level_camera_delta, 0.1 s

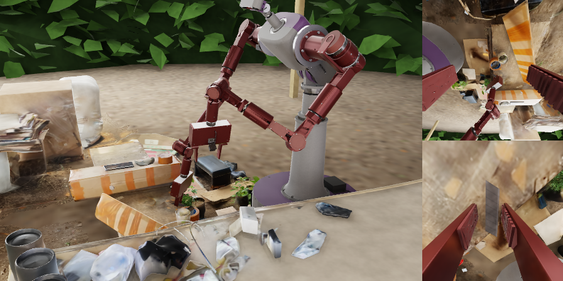R -173 1041 1911, -21 97 8, 36 0 93, 30. L -16 645 1572, -9 97 23, -94 -1 -35, 91. Camera 1058, 0 34 94, 100 0 0

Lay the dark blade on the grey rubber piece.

R500500500500500500498 L500500500500500500501
